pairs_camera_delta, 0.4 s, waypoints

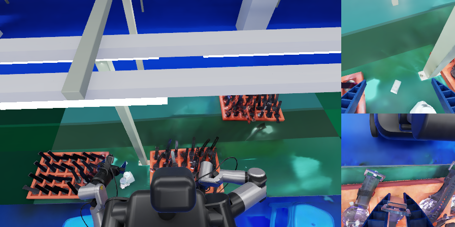R 175 518 1281, -7 66 75, -100 0 -9, 19. L -342 303 1216, 19 -33 92, 97 21 -13, 102. Camera 1409, -2 -55 -84

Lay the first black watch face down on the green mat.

R: position x=+0 y=-20 z=-39 rotation rx=+0.2 ry=+3.6 rz=+5.6 grip=-12
